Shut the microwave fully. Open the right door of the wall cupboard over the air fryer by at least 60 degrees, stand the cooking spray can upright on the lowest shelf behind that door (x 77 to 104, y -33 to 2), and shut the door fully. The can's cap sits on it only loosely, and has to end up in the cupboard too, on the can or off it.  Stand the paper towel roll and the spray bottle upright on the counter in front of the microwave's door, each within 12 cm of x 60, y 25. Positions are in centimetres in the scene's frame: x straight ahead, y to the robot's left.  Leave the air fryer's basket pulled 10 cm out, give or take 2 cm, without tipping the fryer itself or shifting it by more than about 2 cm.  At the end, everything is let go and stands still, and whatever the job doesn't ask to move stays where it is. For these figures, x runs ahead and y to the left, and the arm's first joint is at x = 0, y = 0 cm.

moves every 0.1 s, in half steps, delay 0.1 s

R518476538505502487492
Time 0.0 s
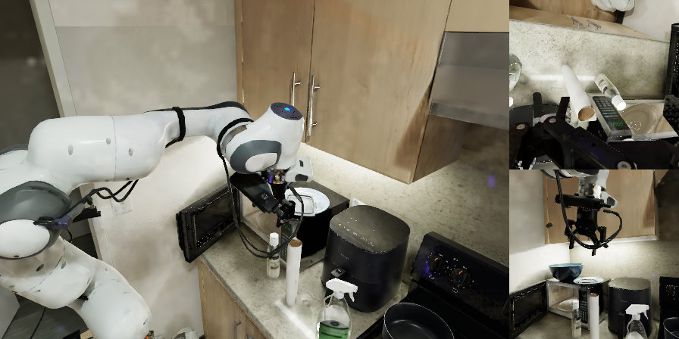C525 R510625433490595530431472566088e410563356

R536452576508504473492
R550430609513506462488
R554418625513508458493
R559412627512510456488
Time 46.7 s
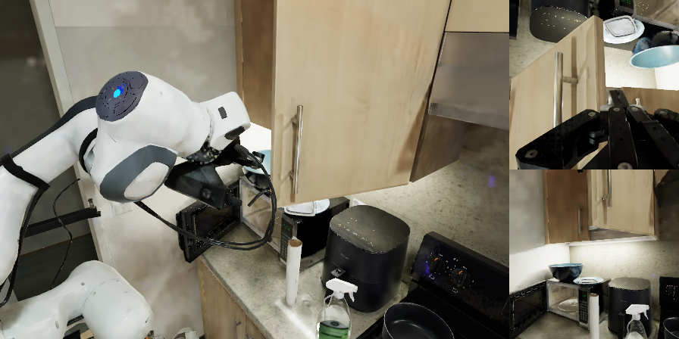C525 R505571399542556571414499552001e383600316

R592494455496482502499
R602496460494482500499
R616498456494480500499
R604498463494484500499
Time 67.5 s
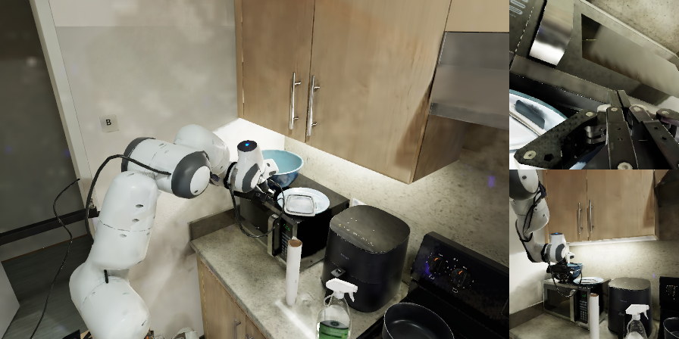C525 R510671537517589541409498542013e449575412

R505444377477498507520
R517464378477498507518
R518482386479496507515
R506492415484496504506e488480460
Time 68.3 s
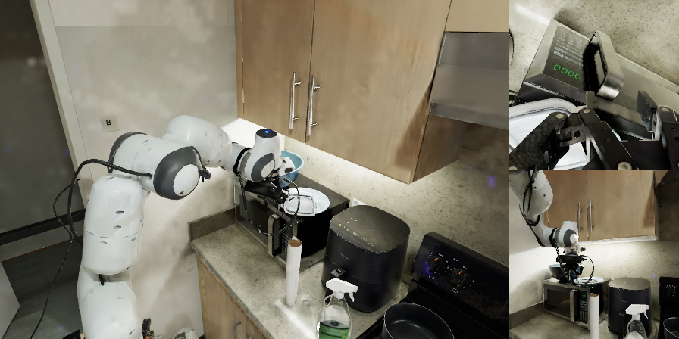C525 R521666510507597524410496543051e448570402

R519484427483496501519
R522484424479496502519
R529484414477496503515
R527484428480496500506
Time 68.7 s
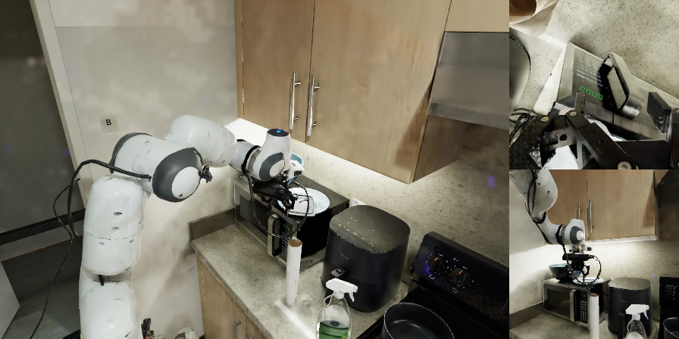C525 R527666498503599515410496543070e449570400

R528490428482496499513
R529498423482496499514
R531502418481496501512
R525500431485496500500
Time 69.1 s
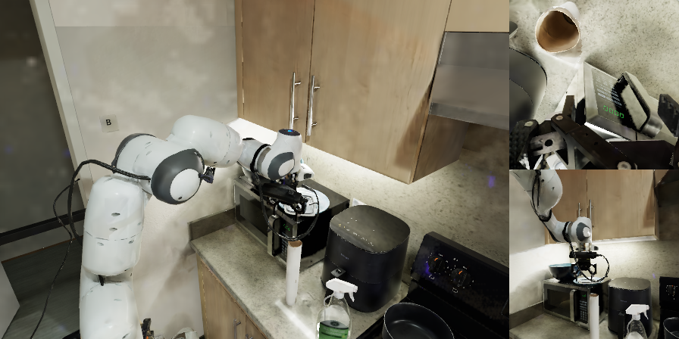C525 R531666488500600509410496543084e450570399

R521506441488496498500
R514512451491496495500
R508516456491496495500
R504518457493496494500e495494483
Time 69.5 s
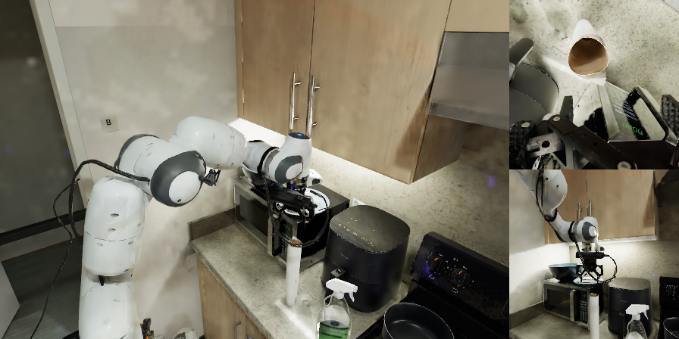C525 R536668481499600506410496543084e452570398

R500516463493496494500e493492483
R500512468495496493500
R497510473495496493500
R497510477497496493500
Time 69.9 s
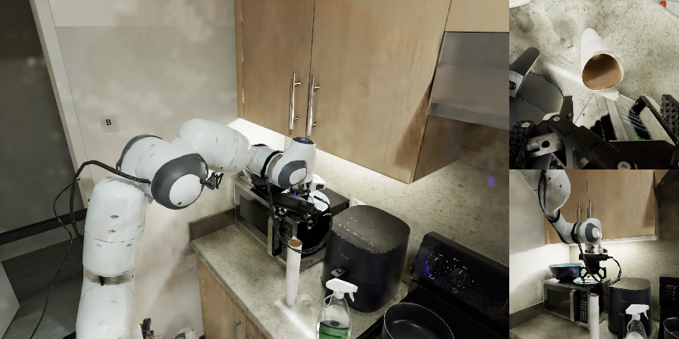C525 R537670476497600505410496543084e453570396

R495510478497496493500
R496510480496496491500
R495506483496498491500
R493502488496498491500
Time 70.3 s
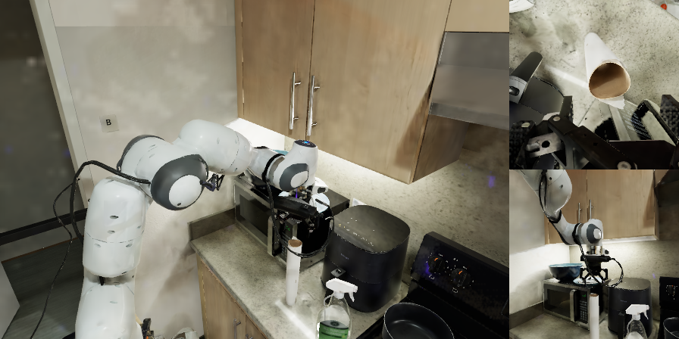C525 R538672474497600504410496543084e453570396

R494500490496496491500
R492498492496496491500
R492498492496496491500
R492498492496496491500
R492498492497498493500
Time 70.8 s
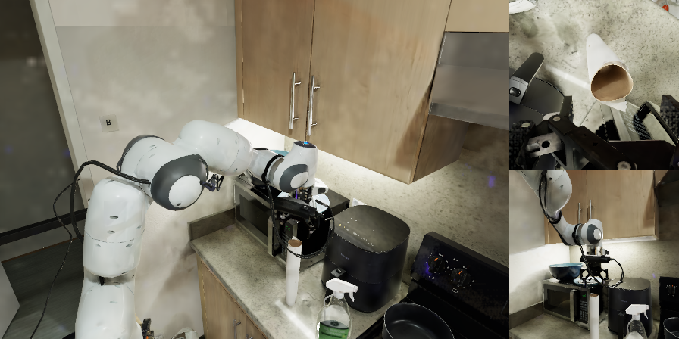C525 R538672474499600504409497542084e453570396

R492494490
R494492492
R495492493
R498496496
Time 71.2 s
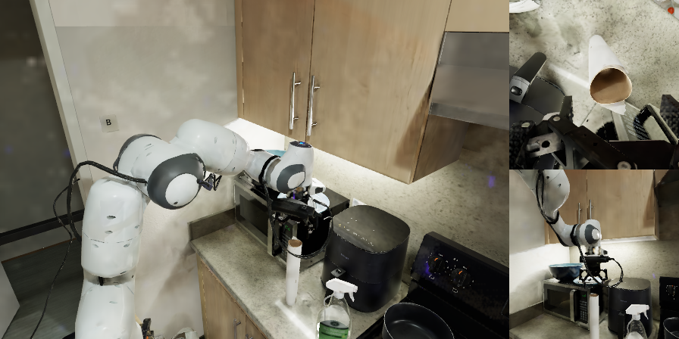C525 R537672473501600503408500540084e451569395

hold
hold
R502504504
R502502504
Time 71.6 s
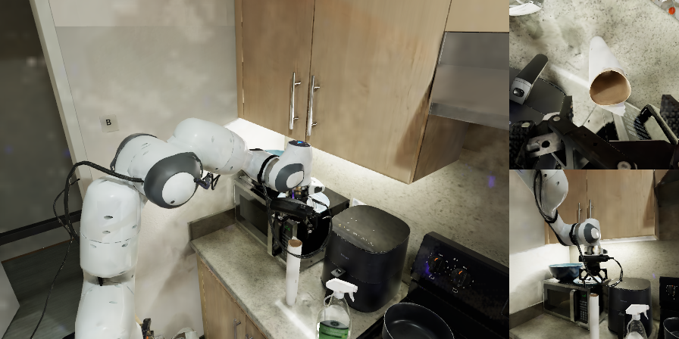C525 R537672473501600502409500541084e450569395

R502502504
R502502504
R502502504
R502502504
R502502504
R504530505
R505558507
R505584507
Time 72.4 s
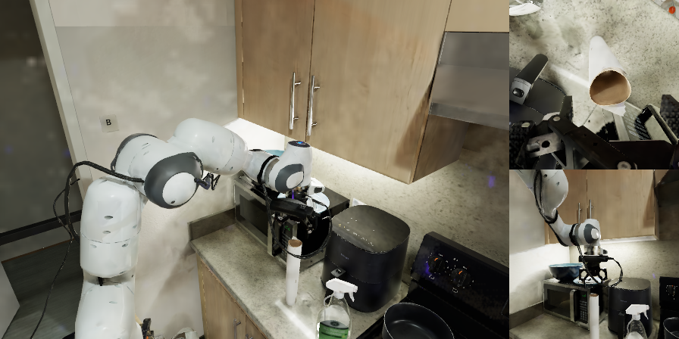C525 R537674473502600503409500542084e452569395

R505594507
R502572506
R502552506
R503534503
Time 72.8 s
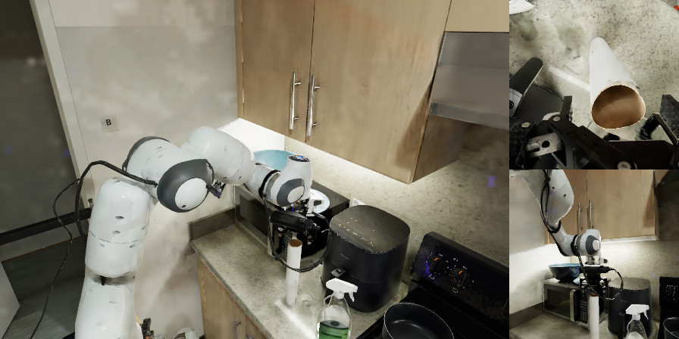C525 R537686474501600503409499542084e456572397

R503522503
R503518501
R501514502
R500514500
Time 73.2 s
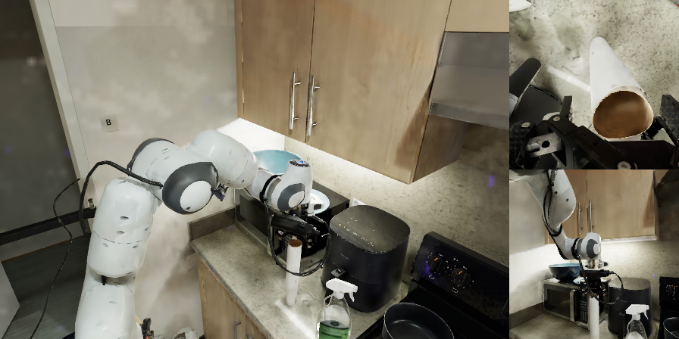C525 R538688474501600503409499542084e458573397

R500510500
R500510500
R500508500500500500460
R500506500500500500460
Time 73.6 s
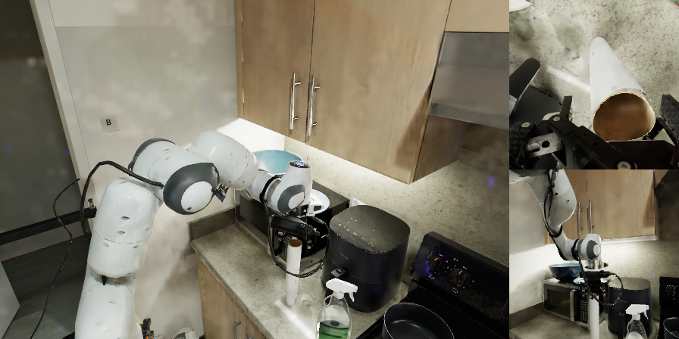C525 R538689474501600503409499542080e458573397

R500506500500500500460
R500504500500500500460
R500504500500500500460
R500504500500500500460
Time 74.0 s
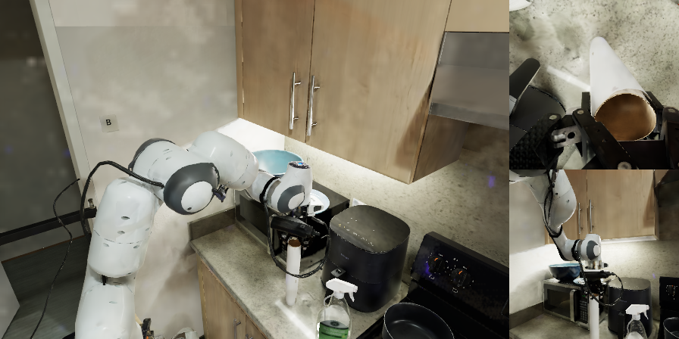C525 R538689474501600503409499541052e458573397

R500504500500500500460
R502504499500500500460
R501504497
R501504497
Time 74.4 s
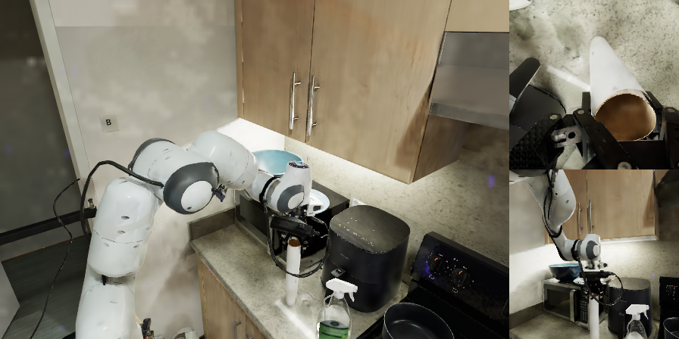C525 R537689474501600503409500541052e458573398

R501504497
R501504497
R501474497
R501444497
R501444497
R496448500
R491458499
